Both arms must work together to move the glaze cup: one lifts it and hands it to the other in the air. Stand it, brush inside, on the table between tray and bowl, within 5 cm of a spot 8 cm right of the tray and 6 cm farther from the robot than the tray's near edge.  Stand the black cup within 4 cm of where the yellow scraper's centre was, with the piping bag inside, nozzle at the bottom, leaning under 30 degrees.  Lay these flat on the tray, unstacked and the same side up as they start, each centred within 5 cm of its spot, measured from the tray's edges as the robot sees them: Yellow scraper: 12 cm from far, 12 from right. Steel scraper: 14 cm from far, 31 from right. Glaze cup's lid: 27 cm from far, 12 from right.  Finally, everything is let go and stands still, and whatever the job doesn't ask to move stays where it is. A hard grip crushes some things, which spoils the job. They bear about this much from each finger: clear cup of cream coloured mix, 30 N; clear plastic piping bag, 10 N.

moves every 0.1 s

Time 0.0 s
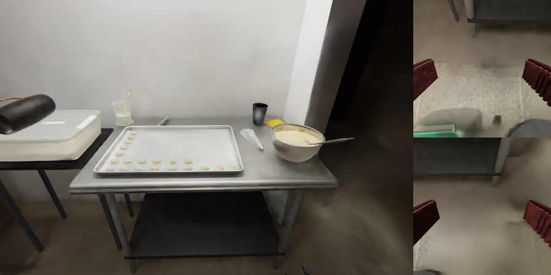C529 R596722359497581559600502503092e605655223 L399730339500582557600497503092e396652205 E500529

R503495497501499500500 L499495500501501500500 B500500502
R505490496502498501500 L500491500503503500500
R511481490504496501500 L499481501506506499500
R517472485506495501500 L497473500508509499500
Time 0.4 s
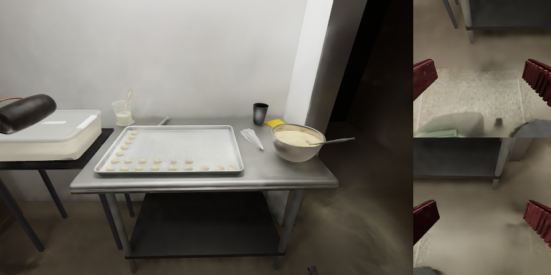C529 R599716356494578562600503507092e612653217 L398723340504579562600497497092e390651202 E500529

R524461478508493502500 L495460501512512499500
R530453474510491502500 L493452502515515499500
R533451471511491502500 L494446502515516499500
R534449469511490502500 L492442503515516498500
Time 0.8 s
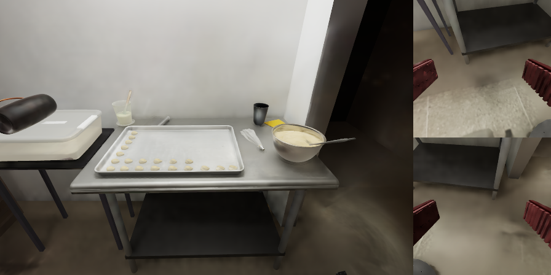C529 R611696345482567572598504521092e632643199 L396701342521563574597498474092e368641196 E500529

R535449467510490502500 L491440505512515498500
R535447469510491502500 L493440506508513498500
R533446473509491501500 L495440509504510498500
R529443475507491502500 L494440511502508498500
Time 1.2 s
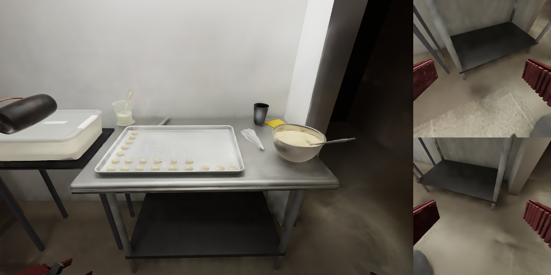C529 R625671333469555577593501536092e654621184 L394675345537555575591498458092e341624201 E500529

R524438482503492500500 L495440513499506498500
R520435487501493499500 L496439515496504497500
R514433496498493496500 L497439516495504497500
R509432502495495495500 L497439516495504497500
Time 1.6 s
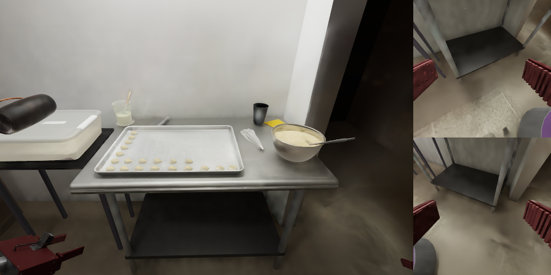C529 R632643328463557573589500545092e667602183 L392650351544558569587490452092e327609214 E500529

R502431509493496494500 L497437517495503497500
R498433514491497493500 L497437517495503497500
R492434521491499493500 L498437518495503497500
R487435526491501493500 L499438517495503497500
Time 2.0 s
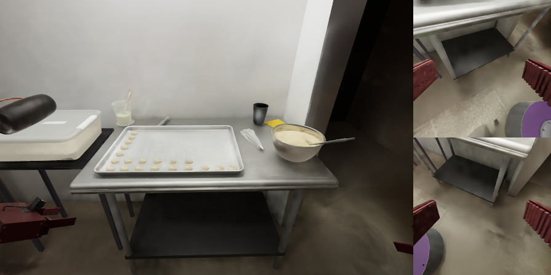C529 R630616335467570563588500547092e683576202 L391624357549563561584483449092e323603231 E500529

R480441532492505494500 L501437518495500500500
R474445537493508495500 L503436521495497501500
R467454541494511497500 L506438523495494505500
R463460544495514498500 L509441524495491508500
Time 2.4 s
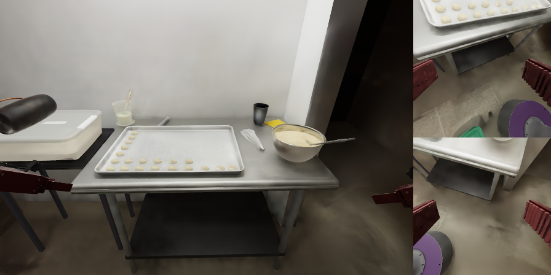C529 R619594351480578559595500531092e684536230 L392600365541571557589482459092e326597256 E500529

R462467544496514498500 L512445524496489510500
R462473542496514498500 L512452522496488510500
R466477536497513498500 L512459520497489510500
R471479532498511499500 L511465517498491509500
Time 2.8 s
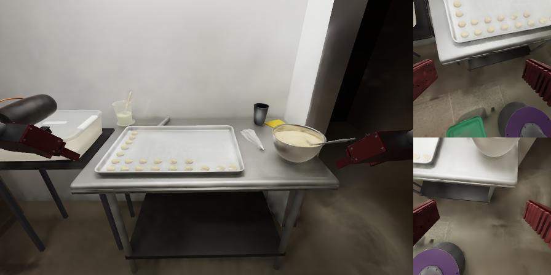C529 R604582368494581558599500510092e668510254 L395581374519580557597494477092e336584282 E500529

R478484525498509500500 L510472513498493507500
R483487520498507499500 L509479510498495505500
R488491513499504499500 L506486507499497503500
R494494508500503500500 L505492505500498501500
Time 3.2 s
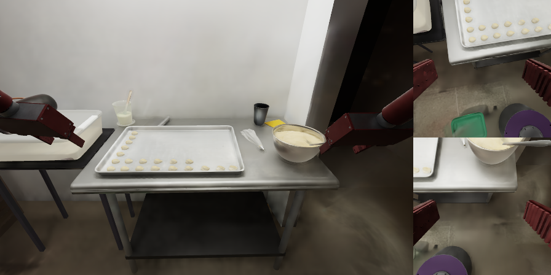C529 R597578375500583556600500501092e658503265 L397573377508582556599500485092e343575292 E500529

R498497503 L504497502
R500498501 L503500501
L502501501
L503501501
L503501501
L502501501
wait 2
Le492489495
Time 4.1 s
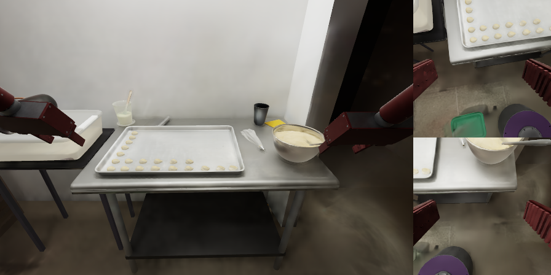C529 R597578375500583556600500500092e657503265 L398573378508582556599500486092e343574293 E500529

Le484477488
Le483473486
Le483471485
Le483467482
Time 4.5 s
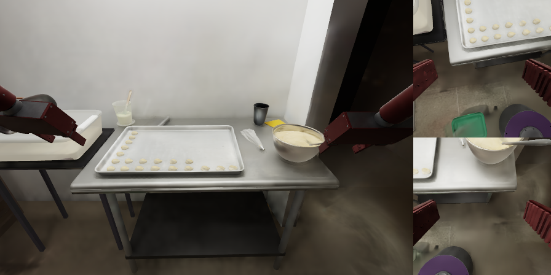C529 R597578376500583556600500500092e657503265 L398573378507582557599501486092e338565288 E500529

L498502499e482463479
L498503499e484461479
L498502499e485460478
L497503499e487459477
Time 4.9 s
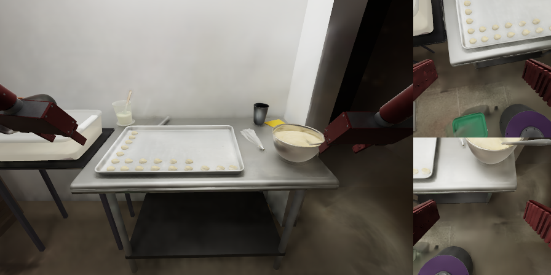C529 R597578376500583556600500500092e657503265 L399572378507582557599502485092e334553283 E500529

L496503499e489457476
L496503499e491456476
L497503499e494456477
L496503499e497455477
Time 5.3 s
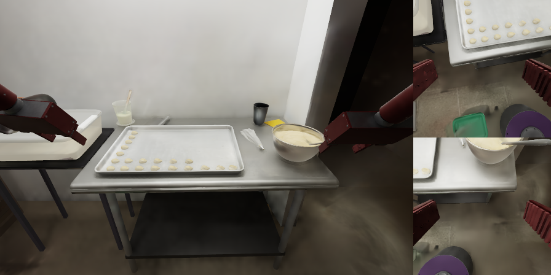C529 R597578376500583556600500500092e657503265 L399572378507582557599502485092e331541277 E500529

L496503499e497465481
L496502499
L497502499
L498504499
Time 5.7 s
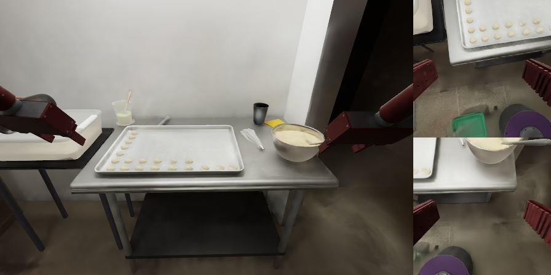C529 R597578376500583556600500500092e657503265 L398572378507582557599501486092e331535274 E500529

L499503499
L498503500
L499503500
L499502500
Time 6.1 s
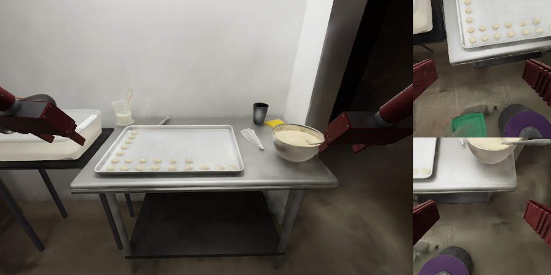C529 R597578376500583556600500500092e657503265 L398573378508582556599500486092e331533273 E500529

hold
hold
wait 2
B505499500
B510499500
